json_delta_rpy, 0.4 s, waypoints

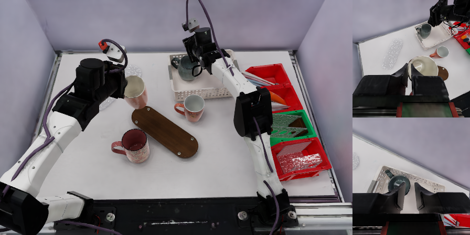R 634 -86 139, 84 21 -50, 36 -91 22, 26. L 369 166 277, 85 -32 -42, -35 -94 0, 9. Camera -173 2 946, 52 -1 -86, -1 -100 0

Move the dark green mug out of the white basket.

{"right": {"position": {"x": 8.1, "y": -1.8, "z": -5.4}, "rotation": {"roll": 0.7, "pitch": -1.3, "yaw": -0.7}}, "left": {"position": {"x": -0.7, "y": -0.8, "z": -0.4}, "rotation": {"roll": -0.1, "pitch": -0.1, "yaw": 0.0}, "grip": 0.00}}
